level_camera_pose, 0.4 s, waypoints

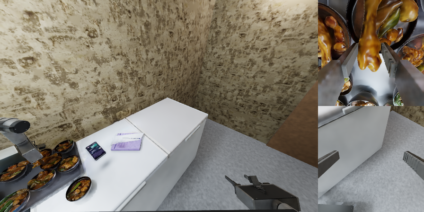R 386 576 257, -3 64 77, 100 0 4, 92. L -699 587 355, -13 99 7, 84 14 -52, 32. Base. Camera 679, 0 52 86, 100 1 0
R597644314497564577600500504092 L325647339487599507584514448032 B500500500

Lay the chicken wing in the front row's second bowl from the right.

R597644314497563577600500503092 L337646322487599505588514454021
